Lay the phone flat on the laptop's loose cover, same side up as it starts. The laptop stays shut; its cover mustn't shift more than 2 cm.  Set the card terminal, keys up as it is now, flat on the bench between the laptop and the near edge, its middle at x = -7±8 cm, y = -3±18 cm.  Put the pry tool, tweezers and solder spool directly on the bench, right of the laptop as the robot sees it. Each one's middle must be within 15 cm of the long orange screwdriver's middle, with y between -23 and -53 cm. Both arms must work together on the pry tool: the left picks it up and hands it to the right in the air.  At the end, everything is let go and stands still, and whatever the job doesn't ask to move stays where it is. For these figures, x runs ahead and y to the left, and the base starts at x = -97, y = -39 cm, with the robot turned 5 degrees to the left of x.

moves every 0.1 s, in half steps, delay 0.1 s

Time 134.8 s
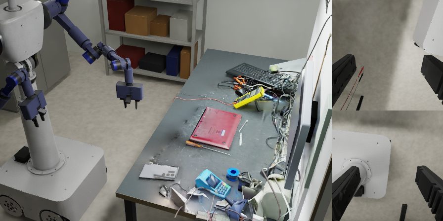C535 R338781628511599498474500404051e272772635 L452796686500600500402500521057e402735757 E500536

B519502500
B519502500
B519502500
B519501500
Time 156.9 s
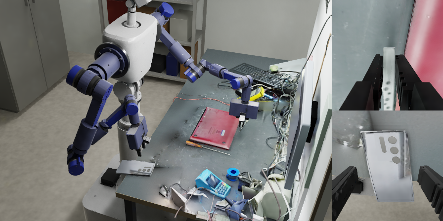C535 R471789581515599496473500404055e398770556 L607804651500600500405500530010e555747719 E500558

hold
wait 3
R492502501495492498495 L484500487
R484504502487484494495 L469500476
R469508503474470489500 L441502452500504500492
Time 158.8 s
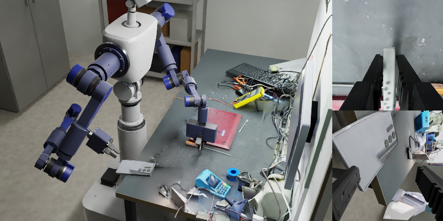C535 R441798586579553471541418461052e379753521 L545804602500600500408500540010e525746686 E500558

R472542505462458468500 L455554462
R486556503472478455500 L480556486
R498568501485494444500e505544590 L492544497
R507554502492500456500 L497532499e508494499
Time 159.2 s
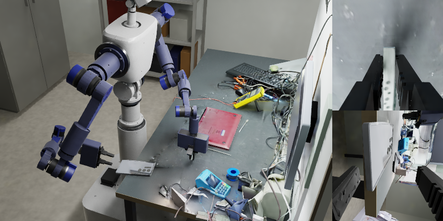C535 R434809587597519484518402496052e381755524 L535815594500600499409500541010e520743680 E500558

R507540502494500472500 L498526501e514492499
R505520502499500486500 L502514499
R503504501 L503504501
hold
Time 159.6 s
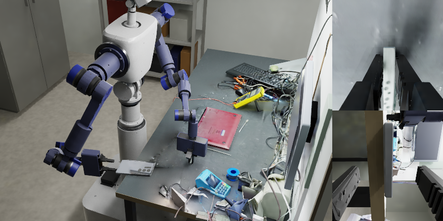C535 R435817587599501484501400500052e382761537 L534819593500600499409500541010e521742680 E500558

hold
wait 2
R514500499500500500483 L500500500500502500522
R528500495500500500483 L500500500500502500522
R539500491500500500491 L500500500500500500513
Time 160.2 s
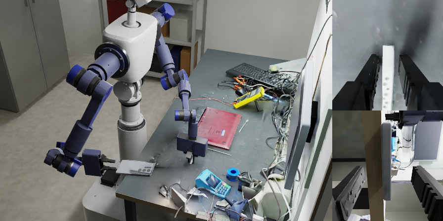C535 R437816587599500484500400499040e383761536 L534819594500600500409500541023e521742680 E500558

R547500488
R543500490 L500480500e523488500
R535500491 L500460500e532486500
R519502495500500500465 L518430512
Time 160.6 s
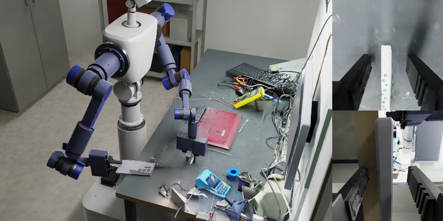C535 R446816585599500484500400499035e387761533 L533816593500600499409500541030e524742681 E500558

R506502498498500501465 L528406521
R500500500498500501478 L561436552500502500500
R500498500500500500489 L591470579500506500500
R500498500500500500489 L605492594
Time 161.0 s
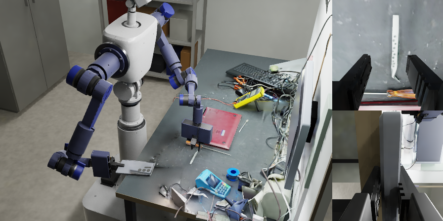C535 R447817585599501484501400500012e388762532 L542802601500600499410500544030e534742687 E500558

R500500500500500500489 L603496593502504499500
R500486500 L601500594
R502472499 L601500594500504500500
R516456496 L603500593
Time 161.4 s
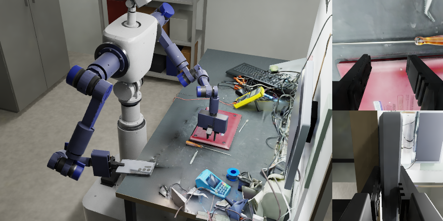C535 R448815585599501483501400501012e388761530 L563801621500600500412500547030e546746704 E500558

R528444495 L603498593500502500500
R544426491 L603498593500504500500
R552414490 L603498593
R541432490 L601498594500504500500
